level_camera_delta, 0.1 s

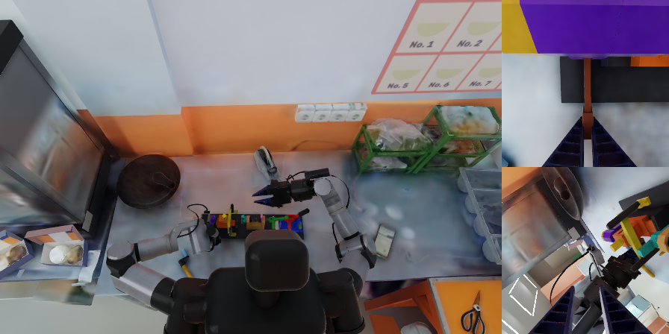R 27 1084 518, -93 37 4, 29 80 -53, 29. L -180 1294 399, 2 96 27, 100 -2 -1, 10. Camera 1320, 1 85 53, 100 -1 0

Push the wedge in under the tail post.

R500500500500500500501 L500500504500500500490
